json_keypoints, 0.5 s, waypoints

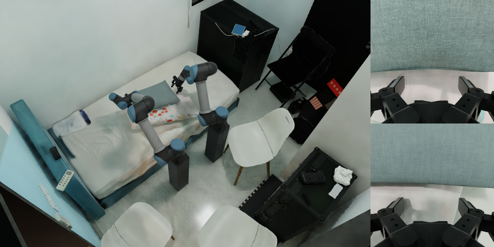R 623 -215 580, 14 52 -84, 99 -11 9, 85. L 695 245 597, -18 -50 -84, -98 18 10, 85. Camera -857 917 2775, 42 -36 -83, -65 -76 1
{"right": {"points": [607.0, -277.4, 680.8, 571.3, -209.3, 574.8, 675.2, -220.3, 584.7]}, "left": {"points": [716.1, 305.4, 697.9, 643.4, 254.4, 601.6, 746.1, 235.3, 591.4]}}

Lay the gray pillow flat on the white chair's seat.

{"right": {"points": [610.5, -258.9, 679.6, 574.8, -190.8, 573.6, 678.7, -201.9, 583.4]}, "left": {"points": [712.3, 287.4, 701.9, 640.5, 236.3, 605.0, 743.3, 217.2, 595.7]}}
